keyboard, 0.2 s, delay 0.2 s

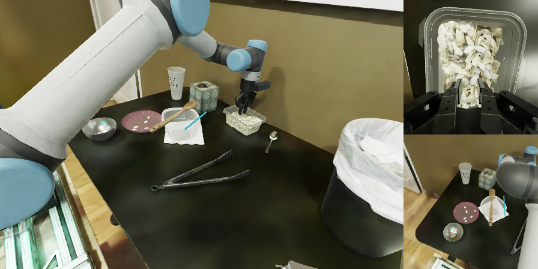R 227 421 828, 0 100 0, -75 -1 -66, 23. Camera 501, 4 57 82, 100 -7 0

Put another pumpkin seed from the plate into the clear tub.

> a32 r21 s7 q4 x6
